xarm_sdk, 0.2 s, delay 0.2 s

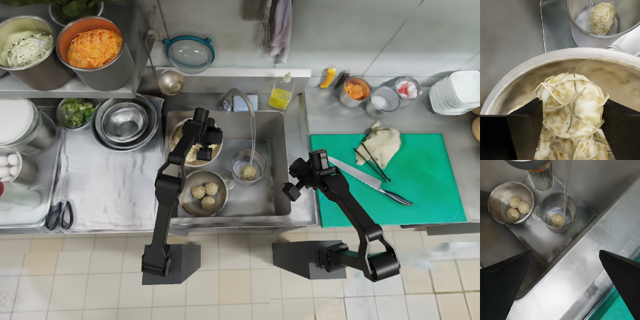R 309 -188 384, 32 33 -89, 71 -70 -1, 86. L 511 140 225, 16 -29 -94, -98 9 -19, 52. Camera 57 77 1403, 30 -6 -95, -2 -100 5
right.set_servo_cartesian([308.6, -187.5, 383.8, -179.3, -27.4, 45.1])
right.set_gripper_position(845)
left.set_servo_cartesian([511.0, 139.7, 225.0, -168.4, -15.5, -98.4])
left.set_gripper_position(512)

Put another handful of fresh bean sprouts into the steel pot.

right.set_servo_cartesian([308.4, -187.3, 383.7, -179.3, -27.3, 45.1])
right.set_gripper_position(850)
left.set_servo_cartesian([508.1, 142.6, 239.5, -168.4, -15.5, -98.4])
left.set_gripper_position(485)
